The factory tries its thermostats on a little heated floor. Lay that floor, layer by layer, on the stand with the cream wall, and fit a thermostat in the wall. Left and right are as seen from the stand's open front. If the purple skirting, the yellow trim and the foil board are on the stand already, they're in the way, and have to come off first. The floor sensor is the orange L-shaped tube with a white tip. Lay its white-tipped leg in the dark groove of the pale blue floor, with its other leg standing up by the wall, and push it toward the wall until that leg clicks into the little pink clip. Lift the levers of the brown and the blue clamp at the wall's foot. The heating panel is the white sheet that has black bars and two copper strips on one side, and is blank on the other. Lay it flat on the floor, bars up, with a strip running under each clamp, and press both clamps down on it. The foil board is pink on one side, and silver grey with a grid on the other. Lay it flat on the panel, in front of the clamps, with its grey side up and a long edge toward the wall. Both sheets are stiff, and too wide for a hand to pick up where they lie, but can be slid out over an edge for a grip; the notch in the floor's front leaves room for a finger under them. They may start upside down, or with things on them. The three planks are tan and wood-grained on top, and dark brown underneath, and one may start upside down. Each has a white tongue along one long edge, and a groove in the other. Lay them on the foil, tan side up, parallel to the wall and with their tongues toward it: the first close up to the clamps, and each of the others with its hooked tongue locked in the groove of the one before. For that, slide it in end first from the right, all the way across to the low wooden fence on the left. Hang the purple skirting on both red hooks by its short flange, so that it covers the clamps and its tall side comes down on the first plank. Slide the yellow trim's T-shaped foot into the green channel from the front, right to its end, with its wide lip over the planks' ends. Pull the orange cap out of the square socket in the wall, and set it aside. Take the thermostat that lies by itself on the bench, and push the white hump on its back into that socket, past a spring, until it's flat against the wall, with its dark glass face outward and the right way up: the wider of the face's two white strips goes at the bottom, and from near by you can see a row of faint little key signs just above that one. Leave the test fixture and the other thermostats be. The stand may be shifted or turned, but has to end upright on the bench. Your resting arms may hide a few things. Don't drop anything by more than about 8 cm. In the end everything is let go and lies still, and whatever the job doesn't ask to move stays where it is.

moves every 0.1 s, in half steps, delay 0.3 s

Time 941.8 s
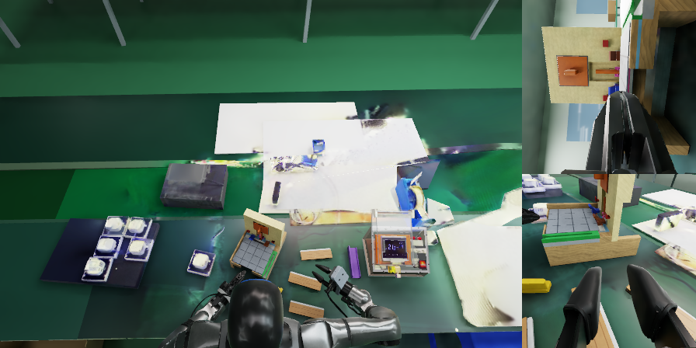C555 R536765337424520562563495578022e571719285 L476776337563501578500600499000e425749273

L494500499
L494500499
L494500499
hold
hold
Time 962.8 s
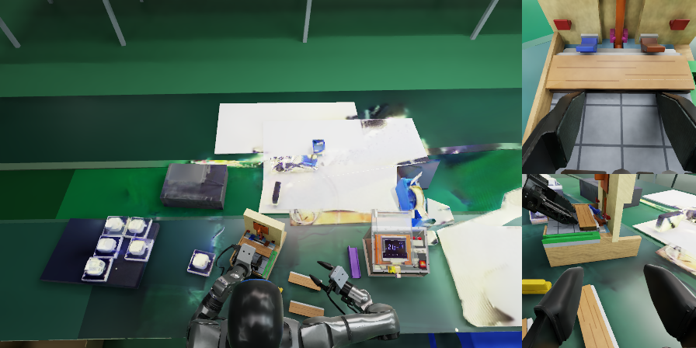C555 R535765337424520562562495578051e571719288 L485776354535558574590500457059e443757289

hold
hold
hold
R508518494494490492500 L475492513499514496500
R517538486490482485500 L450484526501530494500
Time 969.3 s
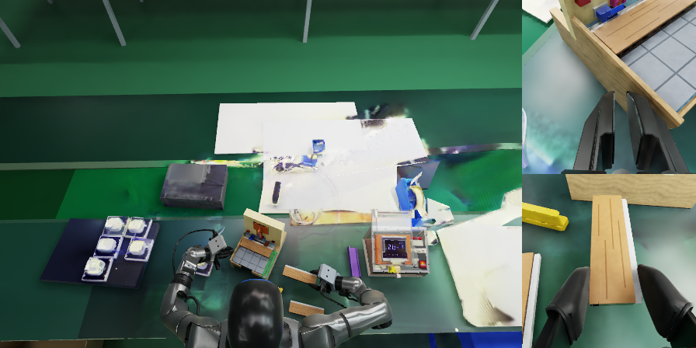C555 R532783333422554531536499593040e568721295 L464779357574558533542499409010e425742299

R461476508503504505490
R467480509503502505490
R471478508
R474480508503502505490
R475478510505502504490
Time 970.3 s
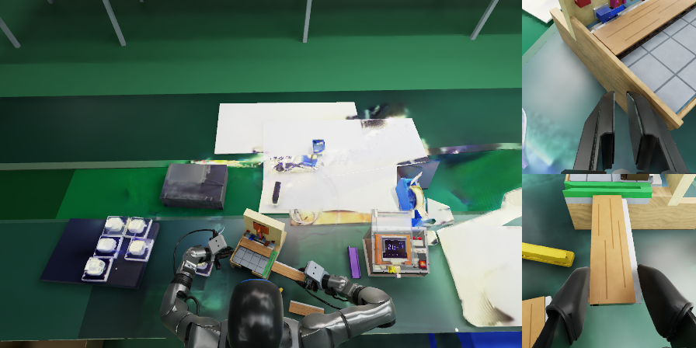C555 R522779335424555536543500590040e569716295 L465779357574558533542499409010e425742299

R487482509506498505490
R487482509506498505490
R487482509506498505490
R486484508505498507490
R486486508505498507490
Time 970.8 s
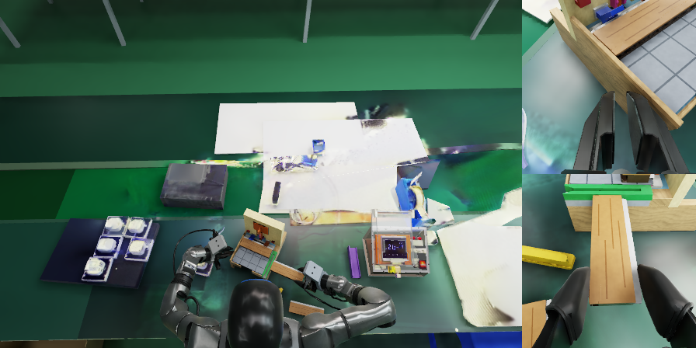C555 R521778335425555536544500590040e569716295 L465779357574558534542499409010e425742299

R487486506505498507490
R487486506505498507490
R492490503503498505490
R497494502502498503490
R500496500501500502490
R506500498500500500490
R505502497
R503502498
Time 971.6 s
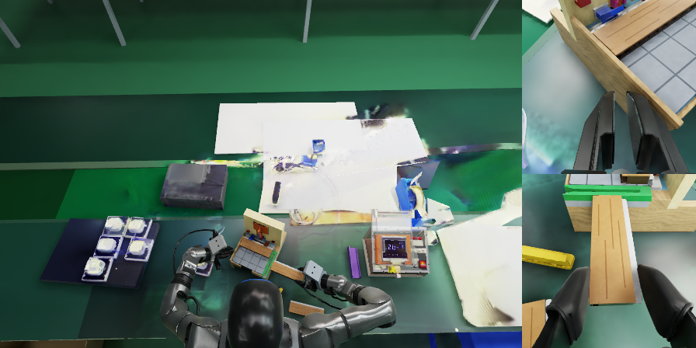C555 R522778335425555536543500590040e569715295 L465779357574558534542499409010e425742299

R505494497501500504490
R505484497504498509490
R503486498504500509490
R506496498
R504508499
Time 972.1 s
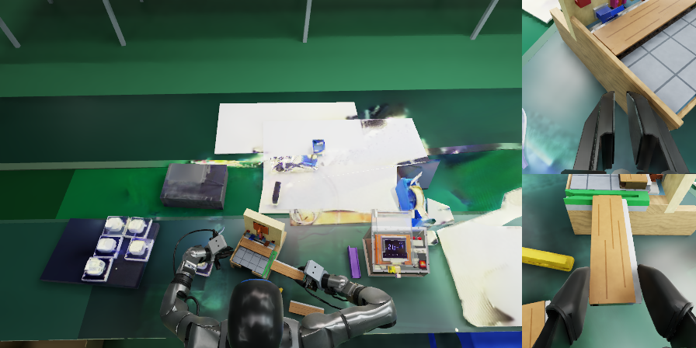C555 R521776335423552537542499591040e569715295 L465779357574558534542499409010e425742299

R500510503
R498510501
R495510503
R492510503
R495510503
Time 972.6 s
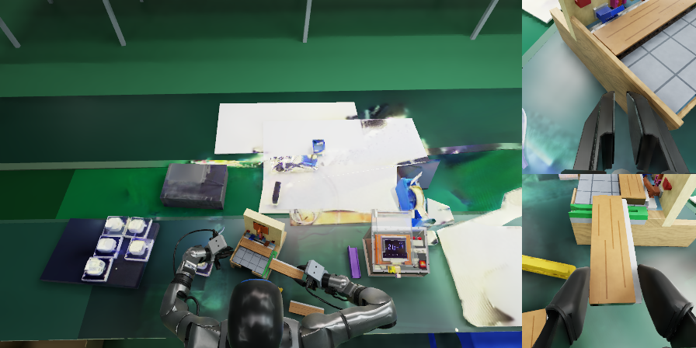C555 R520774335421548537541498591040e569715294 L465779357574558534542499409010e425742299

R500510500
R504510499
R503508498
R504508499
R504508499
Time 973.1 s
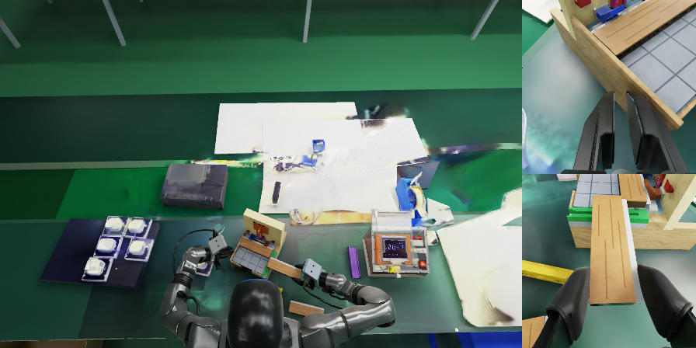C555 R518775336421548537542498591040e569716295 L465779357574558534542499409010e425742299

R504508499
R503506498
R502504499
R502504499
R500502497
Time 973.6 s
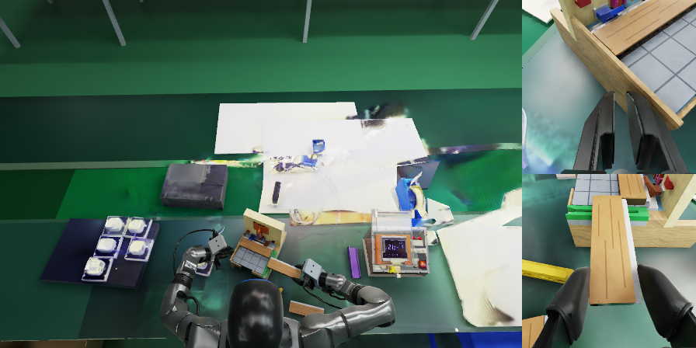C555 R519775336421549537542499591040e569716295 L465779357574558534542499409010e425742299

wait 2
R497504500
R493508500499500498490
R494506502
R497504500
hold
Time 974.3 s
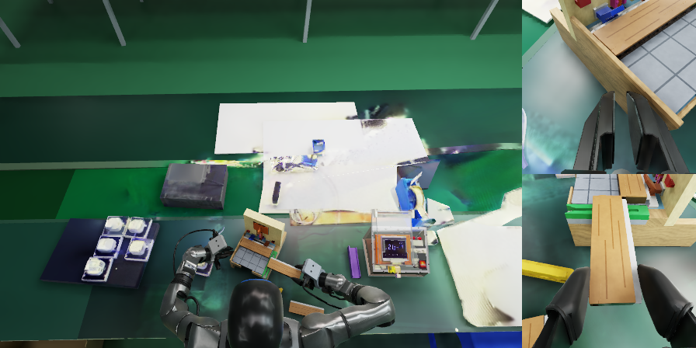C555 R518776336422549537543499590040e569716295 L465779357574558534542499409010e425742299

R496498501
R494498502
R491498504
R491498504
R489498505
R489498505
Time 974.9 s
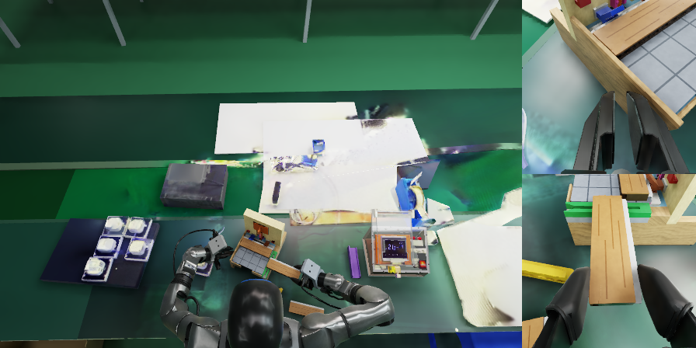C555 R518777337422550537543500590040e569717296 L465779357574558534542499409010e425742299

R487498506
R487498506
R485498506
R500500500500500500490
hold
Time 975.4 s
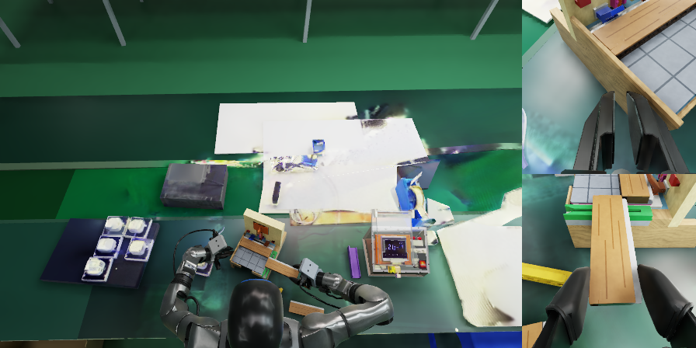C555 R517777337422551537543500590040e568717297 L465779357574558534542499409010e425742299

hold
hold
R502498499
R505498497
R506498498
R504498499
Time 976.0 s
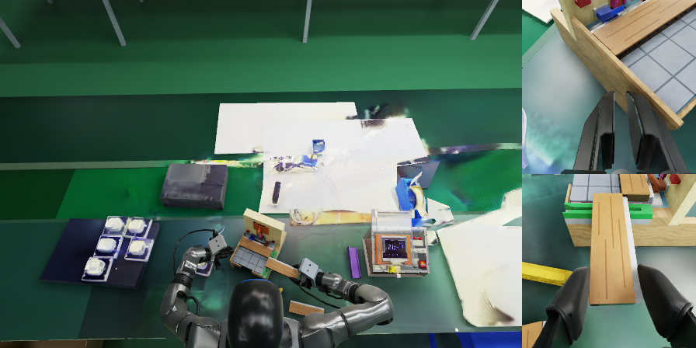C555 R517777337423551537543500590040e568717297 L465779357574558534542499409010e425742299

R503496498499500496490
R505492497
R502494496
hold
hold
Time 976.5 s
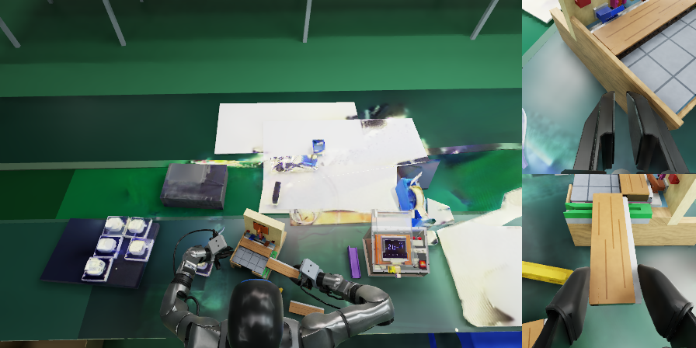C555 R517776336423552537543500590040e569717296 L465779357574558534542499409009e425742299

hold
hold
R501500502498500497490
R501502502
hold
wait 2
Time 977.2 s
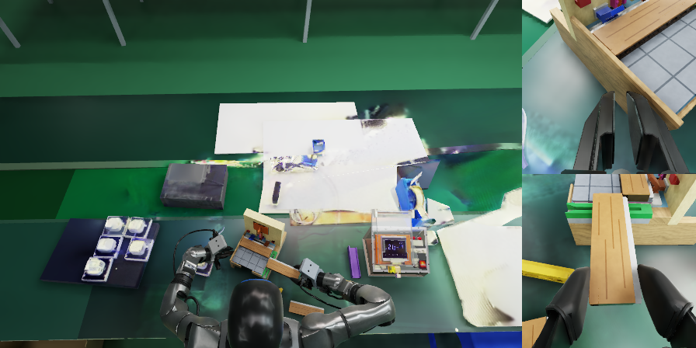C555 R518776336424553537543500590040e569715296 L465779357574558534542499409009e425742299

hold
R497500502
R493500505
R491500504
R488498504
R489498505
R487498506
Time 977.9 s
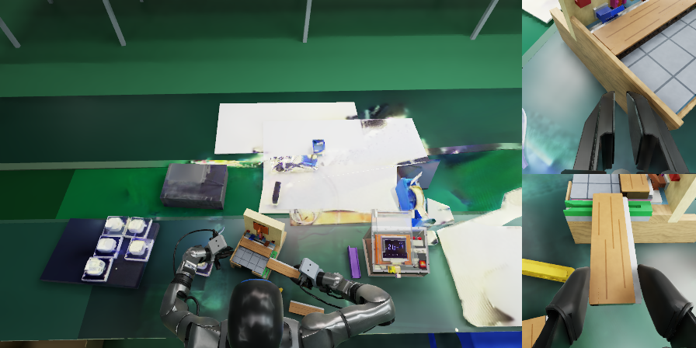C555 R517776336424554536543500590040e569715296 L465779357574558534542499409009e425742299

R489498508
R486498508
R500500500500500500490
hold
hold
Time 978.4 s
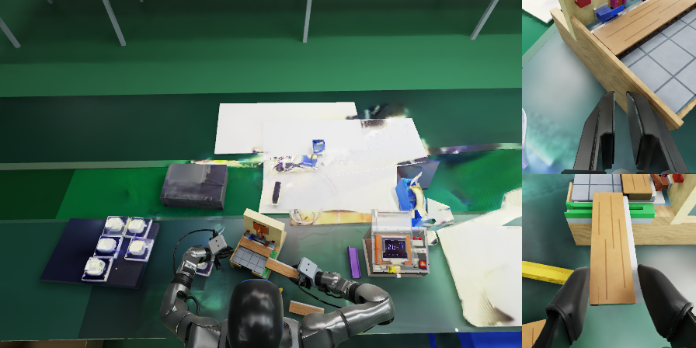C555 R517777337424555536543501590040e568716297 L465779357574558534542499409009e425742299

hold
R502500499
R506500498
R506498498
R504498499
R503498498
R505496497500498497490
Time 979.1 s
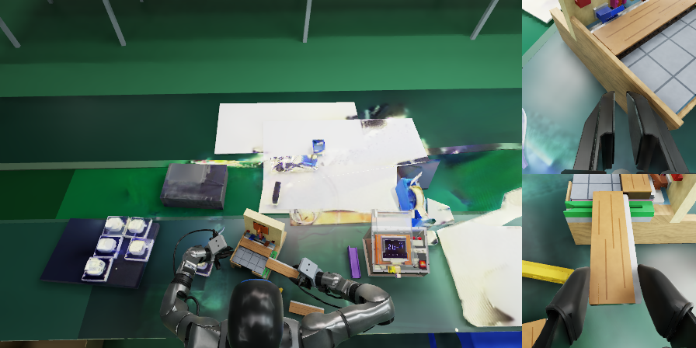C555 R517777337424554536543501590040e569716296 L465779357574558534542499409009e425742299

R505496497
hold
hold
hold
hold
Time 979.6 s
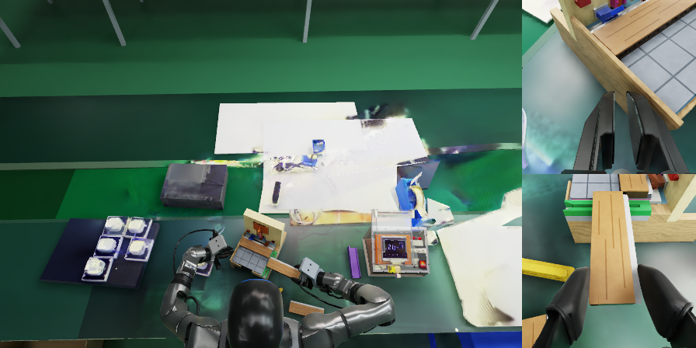C555 R518776336425555536544500590040e569715296 L465779357574558534542499409009e425742299

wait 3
R496502501
R494502499
R496502501
R496500501
hold
hold
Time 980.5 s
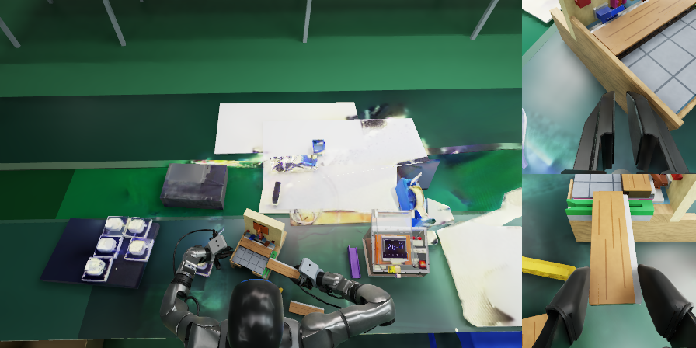C555 R518776336425555535543500590040e569715296 L465779357574558534542499409009e425742299

R495500503
R491500504
R491500504
R491500504
R491500504
R491500504
R491500504
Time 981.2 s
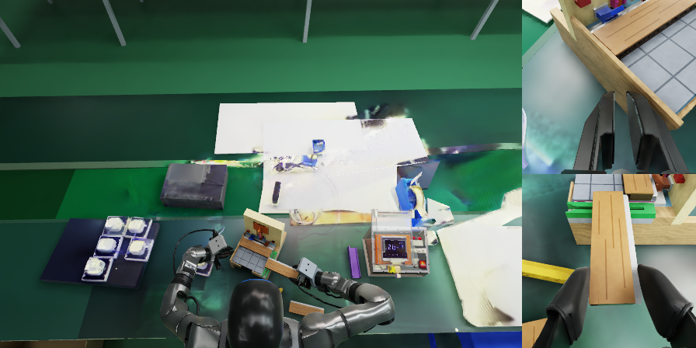C555 R516776336425555535543500591040e569715296 L465779357574558534542499409009e425742299

R487500506
R500500500
R500500500500500500490
hold
hold
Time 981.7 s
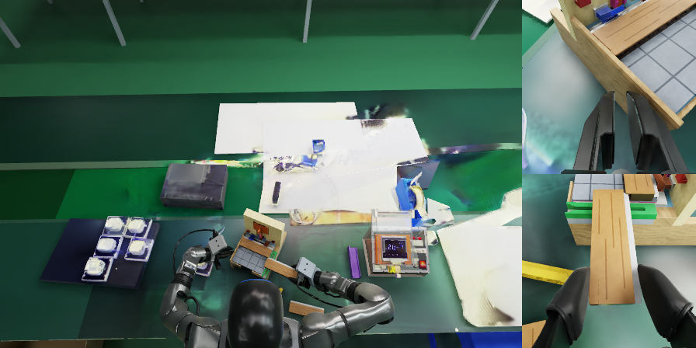C555 R516777337425556535542500591040e568715297 L465779357574558534542499409009e425742299

R504498499
R509498496
R511498495
R508498497
R503500498
R506498498499500498490
R509496499496502498490
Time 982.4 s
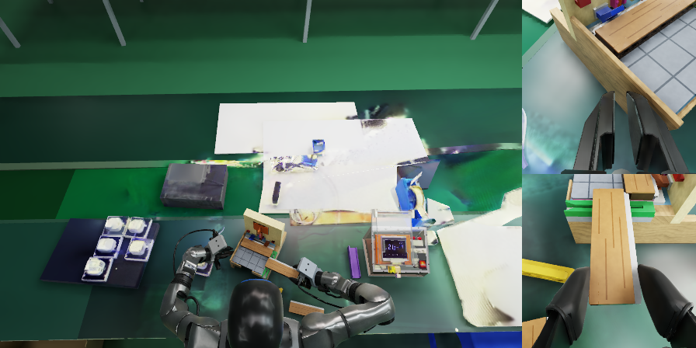C555 R517776336425556536543500590040e569715296 L465779357574558534542499409009e425742299

R506496498
hold
hold
hold
hold
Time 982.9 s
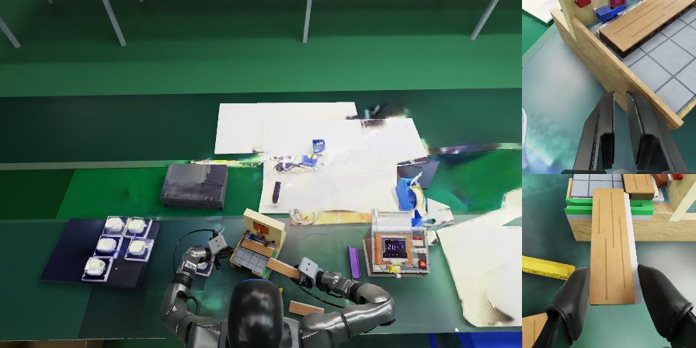C555 R518776336426557535543500590040e569714296 L465779357574558534542499409009e425742299

hold
hold
R507504503500498500490
R511506505499496498490
R509506506
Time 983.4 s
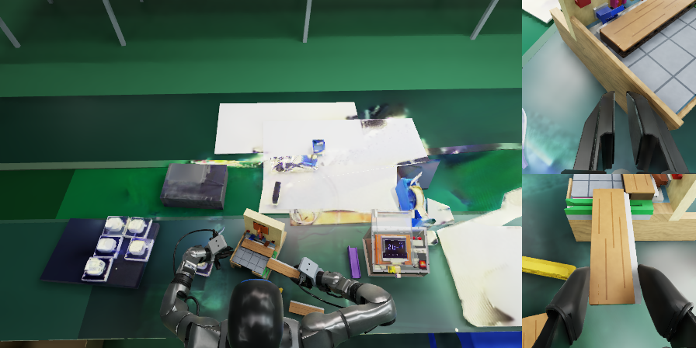C555 R518776336426557535543500590040e569714296 L465779357574558534542499409009e425742299

R504504502
hold
hold
hold
R497502502
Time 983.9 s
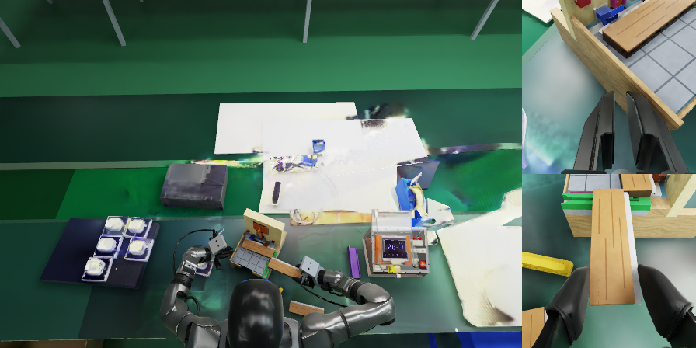C555 R519776337426558534542500591040e569714296 L465779357574558534542499409009e425742299

R492502503
R491502504
R491502504
R489500505
R489500505
R491500504
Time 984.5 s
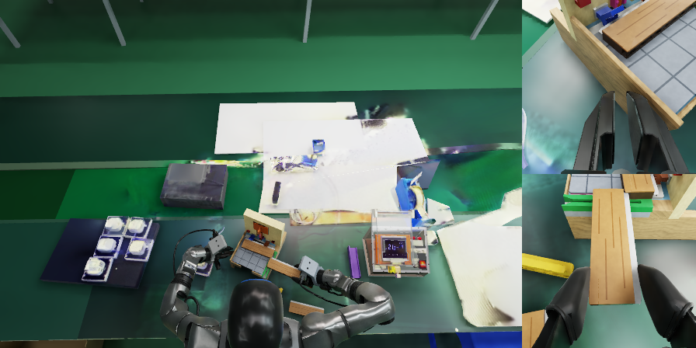C555 R518777337426558533541501591040e568714297 L465779357574558534542499409009e425742299

R491500504
R489500505
R500500500
hold
hold
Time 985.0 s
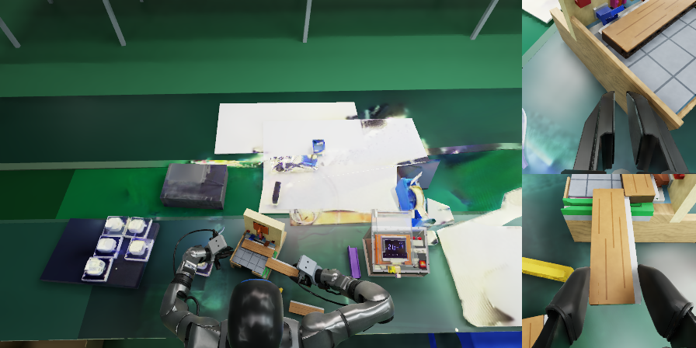C555 R517777338426558533541501591040e568715297 L465779357574558534542499409009e425742299

hold
hold
hold
hold
R491502504
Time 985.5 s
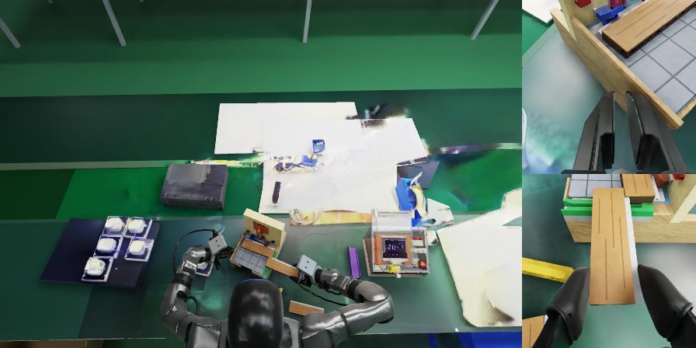C555 R517777338426558533541501591040e568715297 L465779357574558534542499409009e425742299

R482502510500498500490
R475500513500496497490
R476500514
R470500516
R461500518
R459500519
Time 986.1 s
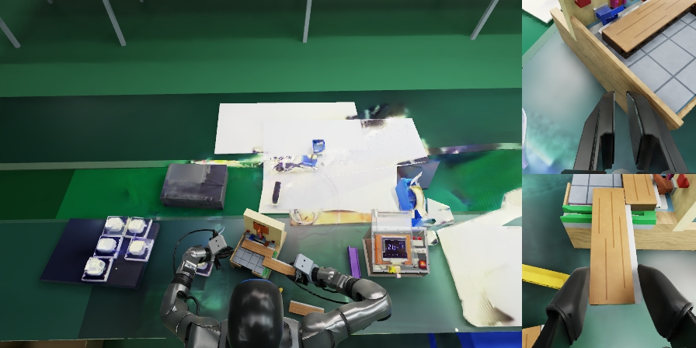C555 R514777339425558532540500592040e567716299 L465779357574558534542499409009e425742299

R465500517
R471500515
R484500509
R487502509
R487500509
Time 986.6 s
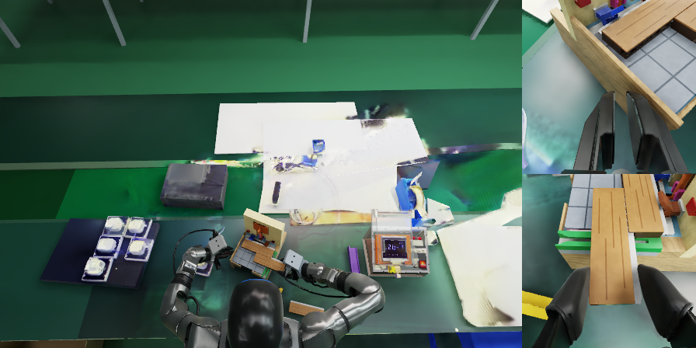C555 R505777343425558532539500592040e564718304 L465779357574558534542499409009e425742299

R484500509
R487500509
R486500508
R486500508
R492502506
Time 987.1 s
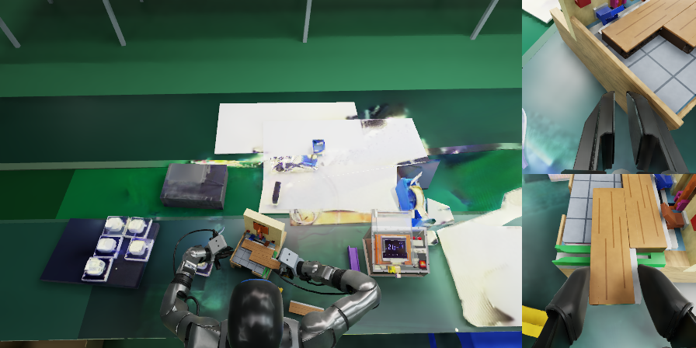C555 R502777344425558532540500592040e563719306 L465779357574558534542499409009e425742299

R496500505
hold
hold
hold
R501500502499498498514
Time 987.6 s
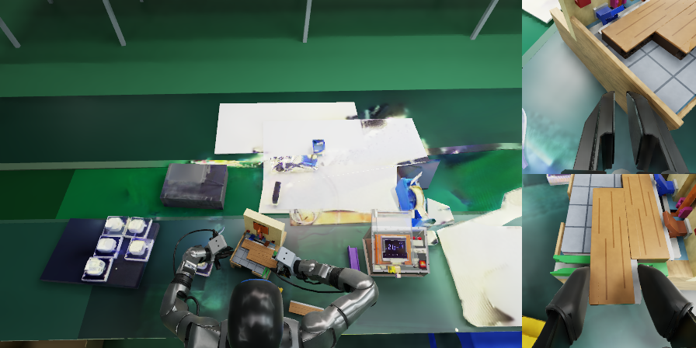C555 R500777345425558532540500592040e562720308 L465779357574558534542499409009e425742299

R501500502500500500513
R501500502500500500510
hold
R496498498
hold
R510482493
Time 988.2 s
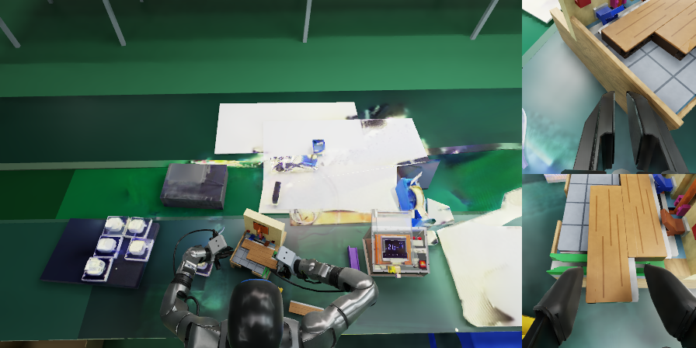C555 R500777346426559532540500592051e562720308 L465779357574558534542499409009e425742299

R524468486
R531474481500502500500
R524488478
R518498480500502500500
R519504482
R517506483499502498500
R517506486
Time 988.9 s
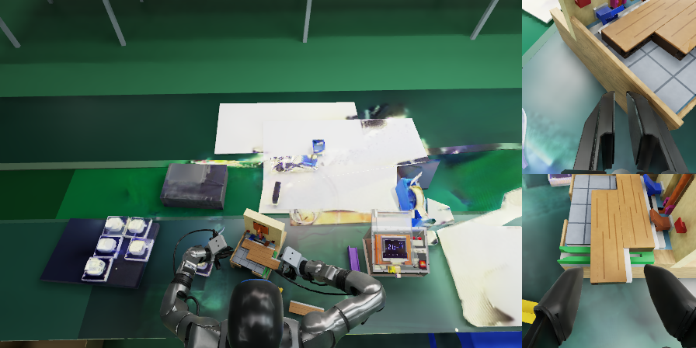C555 R505772343426558534542500591051e565716304 L465779357574558534542499409009e425742299

R516508484500504497500
R519508485
R515508487
R509506491499500498460
R505506494499500498460
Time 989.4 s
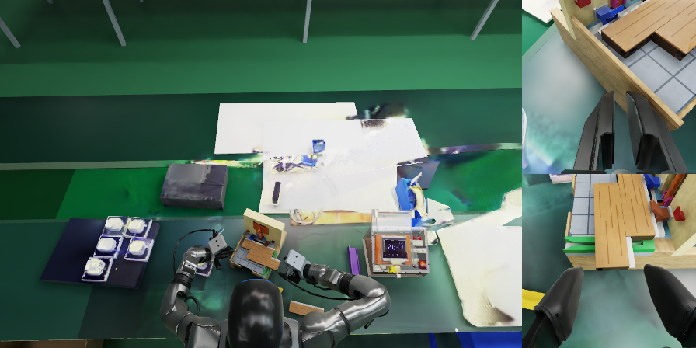C555 R508772341427558535543500590051e567714301 L465779357574558534542499409009e425742299

R505508494499500498463
R505508494498500497482
R505508494
R507506495
R503502498
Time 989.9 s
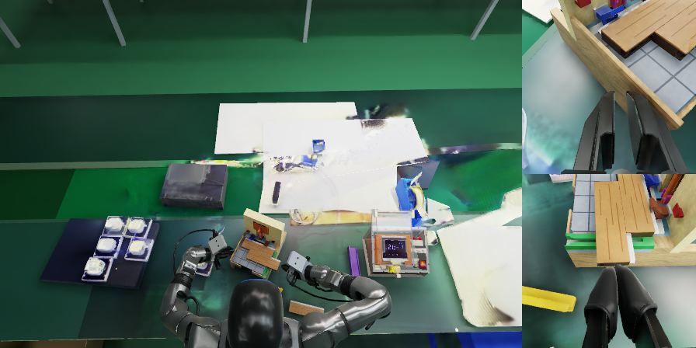C555 R509772340427558536544499590001e567714300 L465779357574558534542499409009e425742299

hold
hold
hold
hold
hold
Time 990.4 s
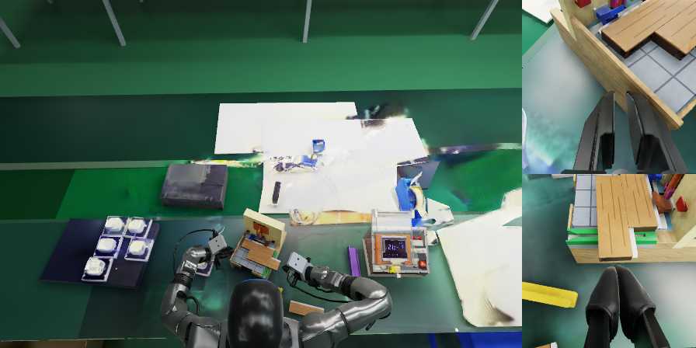C555 R509773339427559535544500590000e567714300 L465779357574558534542499409009e425742299

R495516503
R489530505501502502500
R492526506
R498510504
R490500507
R478500510
R469500515
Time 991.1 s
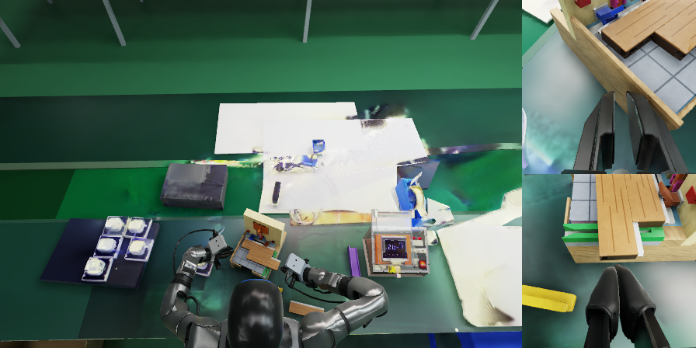C555 R508777340428559536544499590000e566717302 L465779357574558534542499409009e425742299

R468500517
R468498520
R468496520
R469496522
R469496519
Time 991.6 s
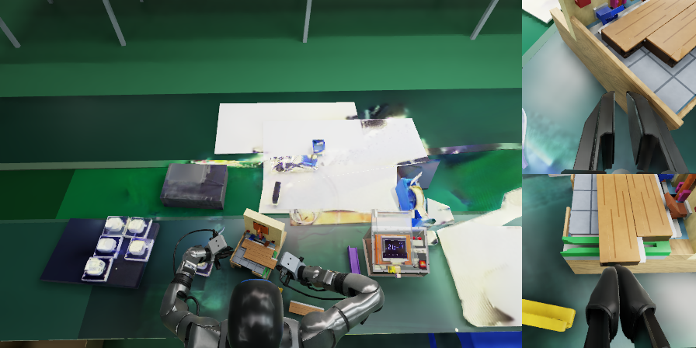C555 R503777342427559536543499590000e564719305 L465779357574558534542499409009e425742299

R480496514
R486494512
R486494512
R487494509
R491494509
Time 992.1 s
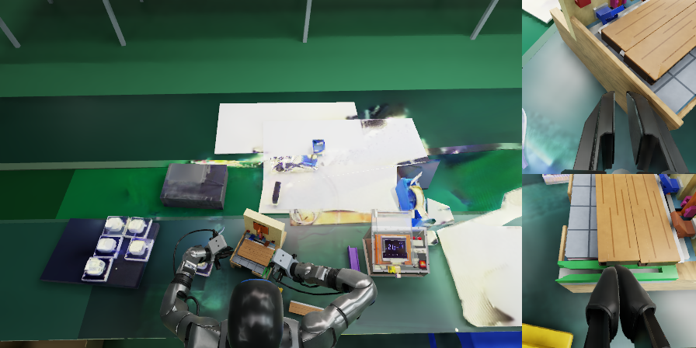C555 R498778344428559536544499590000e561721309 L465779357574558534542499409009e425742299

R493492507
R493492505
R504480499
R515468494
R513474494
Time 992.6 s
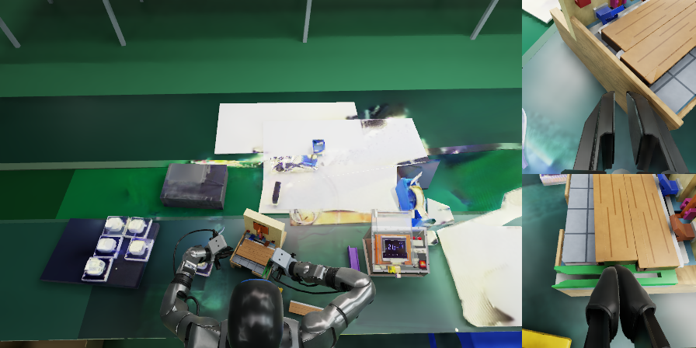C555 R497778345428560536544499590000e560721309 L465779357574558534542499409009e425742299

R498486494
R493494497
R496496501
R496496501
R496496501
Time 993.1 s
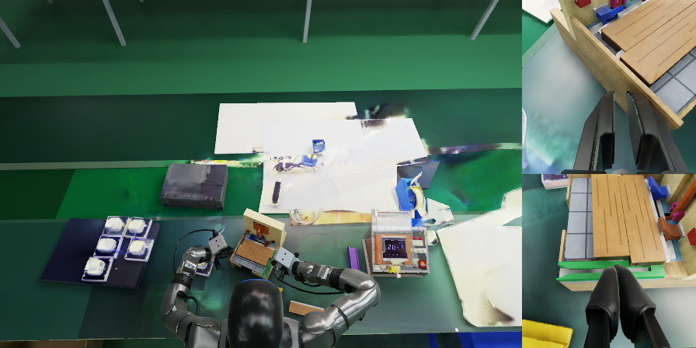C555 R499774345428559537545498589000e562718307 L465779357574558534542499409009e425742299

R497498500
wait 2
R501496494
R503494490
R504494492
R503498498
hold
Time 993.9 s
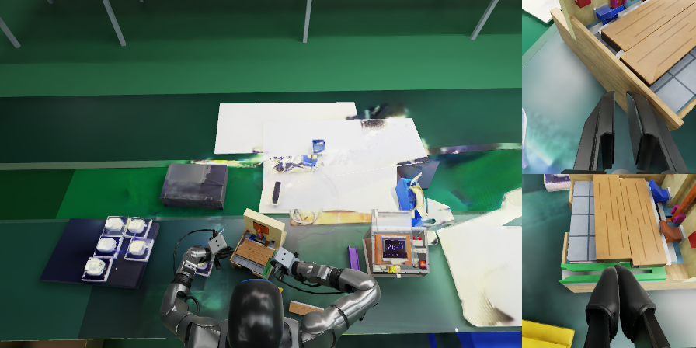C555 R499774344427558536544499590000e562718307 L465779357574558534542499409009e425742299

R503502500
R503502500
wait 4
R498516504
R493530505
R496526505
R500514503
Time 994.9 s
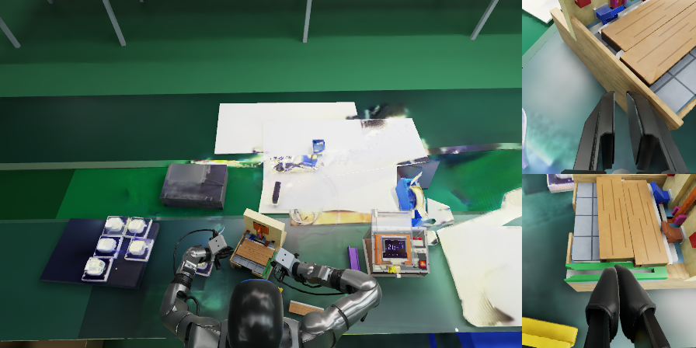C555 R499773343427558536544499590000e563718307 L465779357574558534542499409009e425742299

R501504502
R494504502
R490504502
R486502505
R487500506
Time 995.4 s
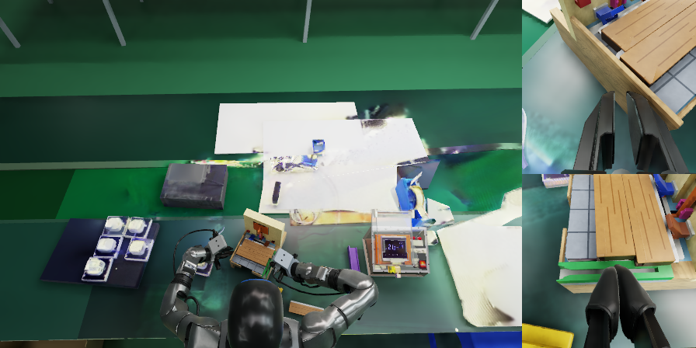C555 R498776344428558537544499590000e561720308 L465779357574558534542499409009e425742299

R492500506
R496498505
R496496505
R497496502
R508486497
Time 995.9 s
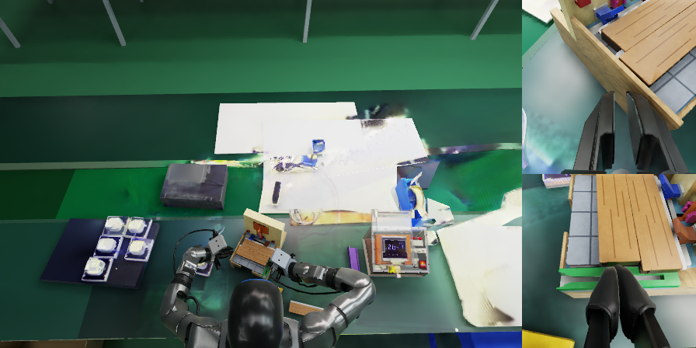C555 R496777345428559536544499590000e561721309 L465779357574558534542499409009e425742299

R519474492
R513476491
R500488493
R495496496
hold
hold
